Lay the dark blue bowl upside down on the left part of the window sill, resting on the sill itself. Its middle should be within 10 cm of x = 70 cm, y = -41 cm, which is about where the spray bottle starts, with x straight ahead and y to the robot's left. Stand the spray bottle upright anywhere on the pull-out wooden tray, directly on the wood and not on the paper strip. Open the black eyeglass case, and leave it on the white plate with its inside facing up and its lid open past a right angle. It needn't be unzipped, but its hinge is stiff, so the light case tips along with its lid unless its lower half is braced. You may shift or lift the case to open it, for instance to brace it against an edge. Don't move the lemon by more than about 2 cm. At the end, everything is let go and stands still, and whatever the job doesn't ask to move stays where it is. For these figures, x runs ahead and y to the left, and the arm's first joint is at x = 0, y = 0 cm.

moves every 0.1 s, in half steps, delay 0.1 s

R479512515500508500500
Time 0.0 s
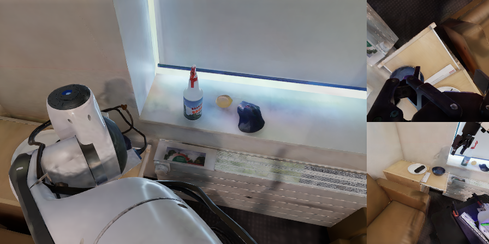C552 R439667327485599502425490435085e514565231

R458524529498516502500
R436536542498524502500
R420542551496526501500
R411544558493528503500
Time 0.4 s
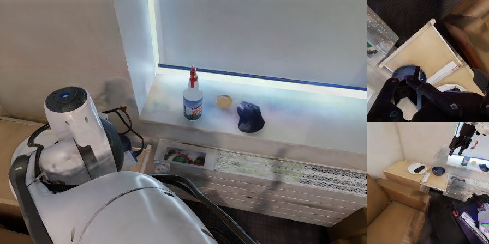C552 R435670330484599504420490440085e510564235

R425534548493522503500
R424534552493524503500
R422532553495526503500
R415534556495528503500
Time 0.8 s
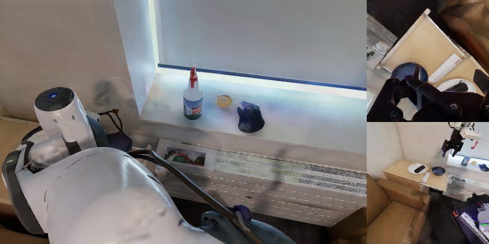C552 R426675336484599505414489450085e501562246

R427530548495524503500
R424534550495524503500
R422536553495526503500
R415538558495528503500
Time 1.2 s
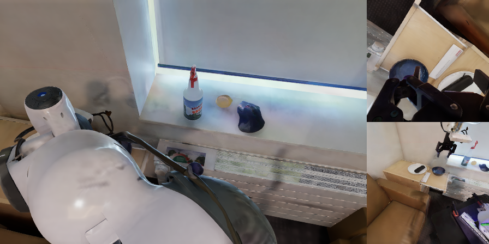C552 R417680342483598506409487461085e493563255

R428532550495524503500
R426534554495524503500
R423536556496526501500
R416538561496528501500
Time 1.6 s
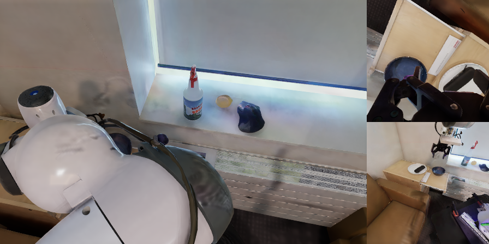C552 R407685348482598506405485473085e486565264

R428532552498522502500
R425536556498522502500
R425538558498524502500
R418540563498528502500
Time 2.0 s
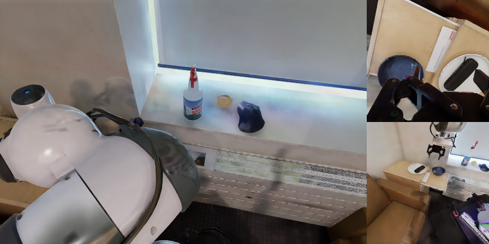C552 R398690354482598507403483485085e478569273

R430534555500522500500
R429538557500522500500
R427538560500524500500
R421540568498528500500
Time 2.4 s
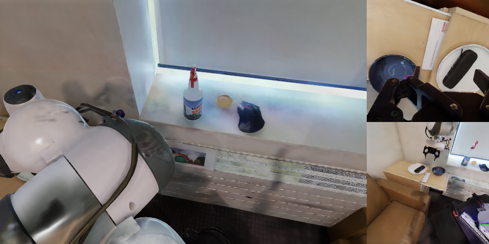C552 R388695360481598508402481497085e471575280

R433534559500522500500
R433538561498524500500
R431540561498526500500
R424540566498528500500
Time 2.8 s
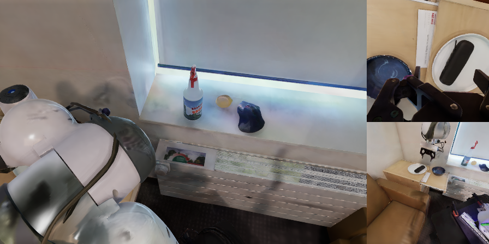C552 R379701367481598509403480509085e464582286

R436534556498522498500
R432536555496522497500
R429538559496524497500
R424540564496528497500
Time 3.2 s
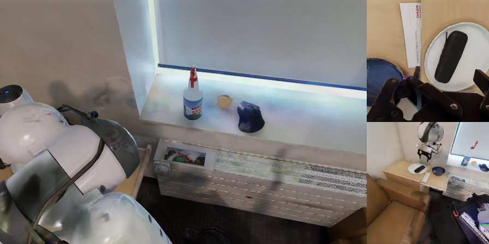C552 R370706373480597511405479521085e457590291

R436536556498522498500
R434542555498520498500
R436544554498518498500
R438544552498518498500
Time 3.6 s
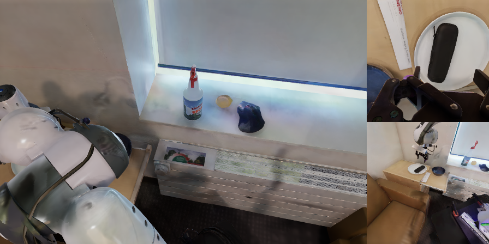C552 R361711379481597512408478532085e450600295

R445540549498516498500
R454532541498512498500
R464528534498508500500
R471524529
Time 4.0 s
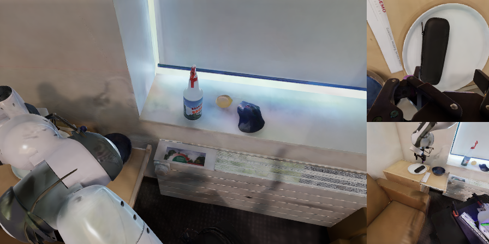C552 R355717384482598513410479538085e446611298

R477522525
R480520521
R482518519
R483516517
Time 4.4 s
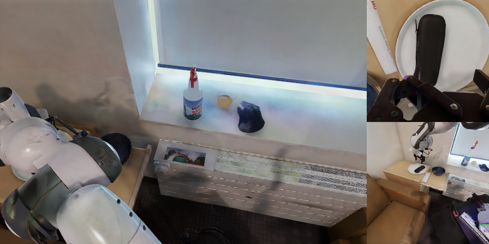C552 R352720387482597513410478538085e444617300

R485516518
R485514516
R489510514
R492506511
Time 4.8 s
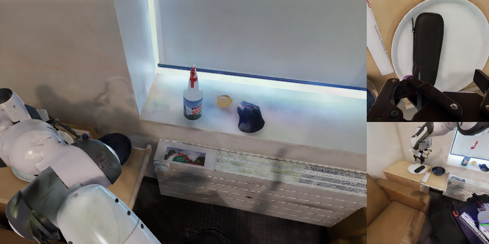C552 R351723388482597513410478538085e443620301

R494502509
R495498507
R497498508
R497498506
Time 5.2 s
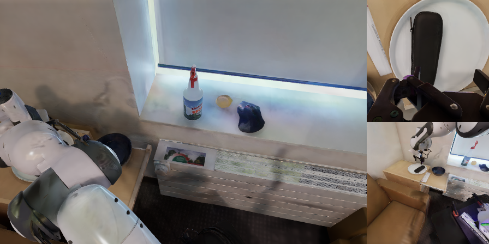C552 R350723389482597513410478538085e443622301

R497500506
R495500503
R496500501
R498500502
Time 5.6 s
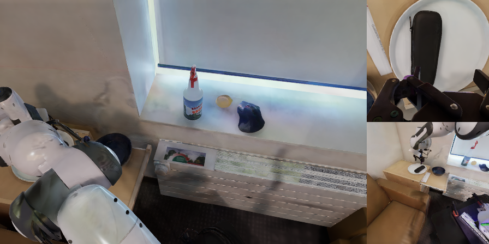C552 R350723389483598512411479539085e442624301

hold
hold
hold
hold
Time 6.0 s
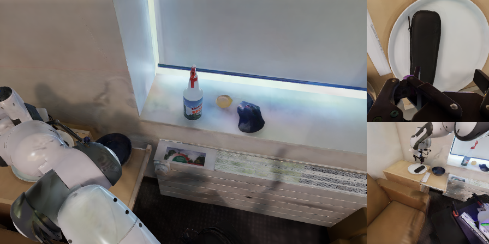C552 R350723390482598512411479540085e442625302

R510520490495502493500
R520538481492506490500
R522558477488508488500
R521564481490508488500
R517562485492506488500
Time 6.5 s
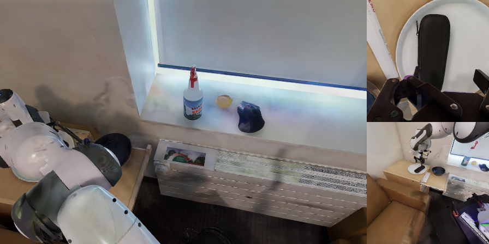C552 R353728386488599508411486543085e442627302

R512552490493504491500
R505542495497504495500
R500532502
R499526504
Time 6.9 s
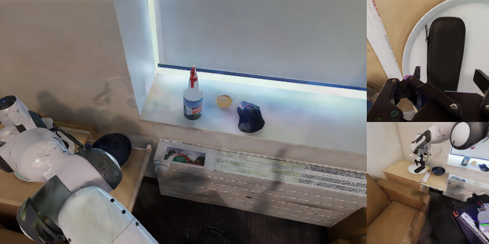C552 R355737384492600504411491545085e441632302

R499522504
R497520504
R497514506
R497514506500500500494
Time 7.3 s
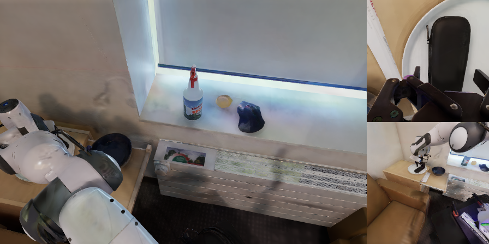C552 R356740384493600504411492546085e441635303

R497516506500500500494
R497512506500500500495
R497510506502500502460
R499504506502500502460
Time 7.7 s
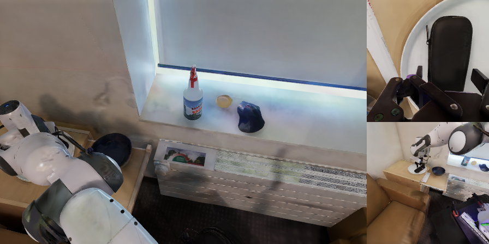C552 R355742384493600503411492546079e440638303

R499500506502500502460
R499500506502500502460
R499500506502500502460
R499502506502500502460
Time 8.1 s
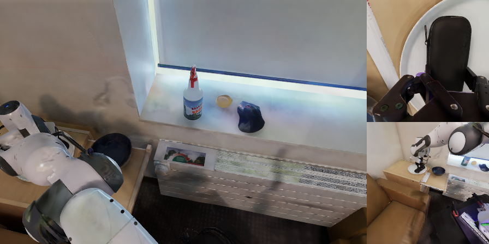C552 R355742384493600503411492546054e440638303

R499502504502500500460
R499502504502500500460
R499502504502500500460
R499502504
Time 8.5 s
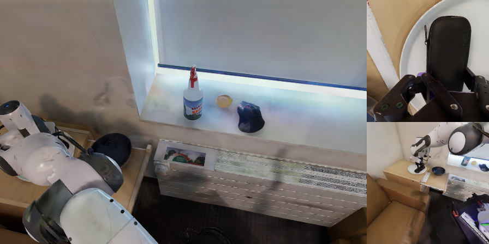C552 R355742384493600504411492546052e440638303

R501502504
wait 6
R505478497
R507452493
R509434481500492500490
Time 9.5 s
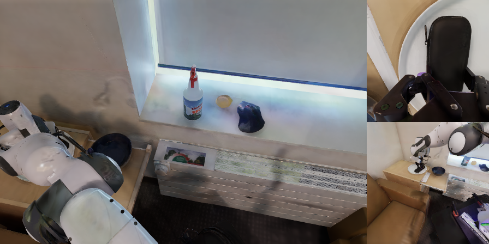C552 R355742385492600505412491546052e440637303

R510418465498484500490
R506428442496468497490
R501444423494454497490
R498464408494446497490
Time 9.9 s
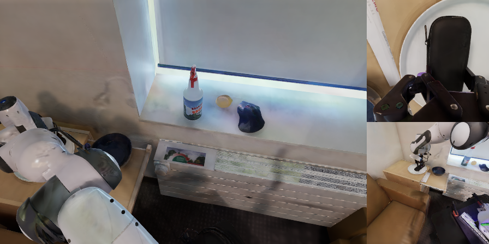C552 R354735384491599505408489538052e441631302

R496478404497442495490
R498482406499440496490
R498480408499440496490
R498476408498440498490
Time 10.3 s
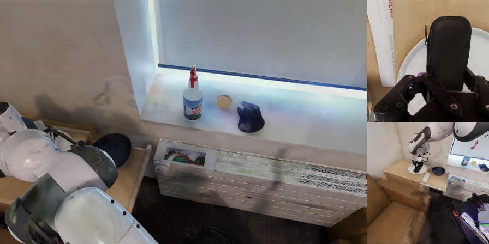C552 R351735374490600502401490513052e440625299

R497472410496438497490
R499472411498438498490
R499472413498438498490
R499474413498438498490
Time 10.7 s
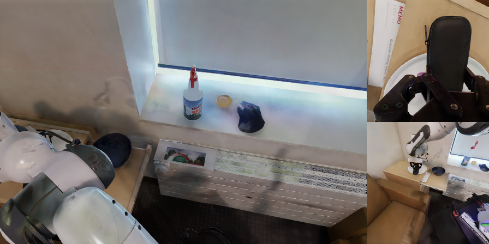C552 R349735364490600499402490484052e440620298

R499474413498438498490
R497474412498438498490
R497474414500438498490
R497472414500438498490
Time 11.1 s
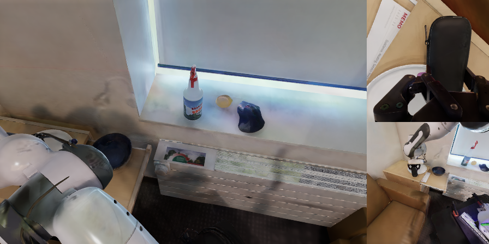C552 R346736354491600496410491457052e440617296

R499472415500438498490
R499472415500438498490
R498472416500438498490
R498474416500438498490
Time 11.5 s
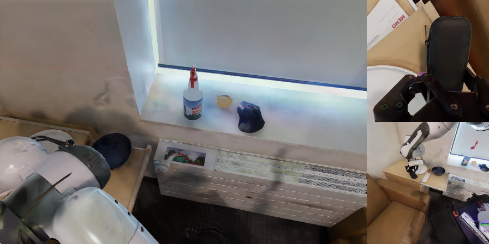C552 R344736344493600494426490433052e440615295

R498474416500438498490
R498474416500436498490
R498472416502436498490
R498472418503436496490
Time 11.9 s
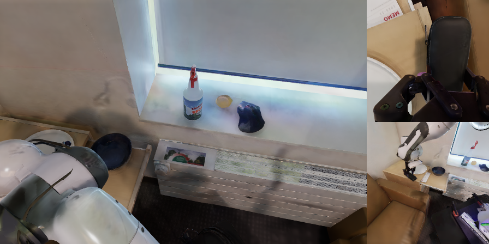C552 R341736334494599492448490415052e439614293

R498474418503438496490
R501492433503450496490
R509506449501462496490
R510514463501474496490
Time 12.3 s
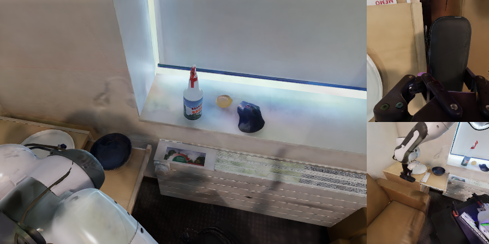C552 R339737325496600491471491405052e438614292

R508508475500482498490
R503510482500486500490
R501508484502488500490
R500508486502490500490
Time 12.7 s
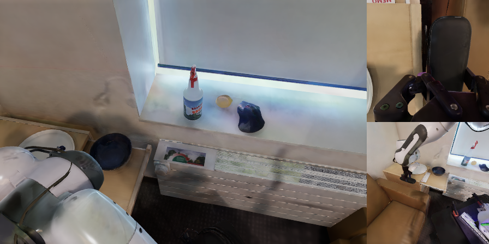C552 R340741323498600491477491403052e438615292

R500506488502492500490
R500506488502492500490
R498506489502492500490
R498506489502492500490
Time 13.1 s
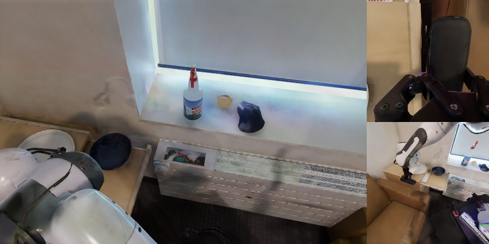C552 R341744323498600491478490403052e437616292

R497500491502492498490
R497494493502492498490
R495488493502492500490
R495486495502492500490
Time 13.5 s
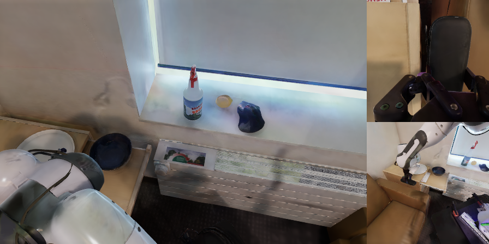C552 R341746322498600490478490403052e437618292

R495486495502492500490
R495486495502492500490
R495486493502494500490
R495486491
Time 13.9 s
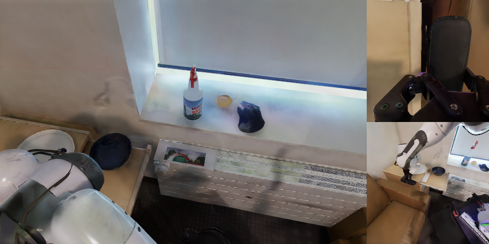C552 R341746323498600491480491403052e437617292

R497488491
R501490494
R505492497
R506496499
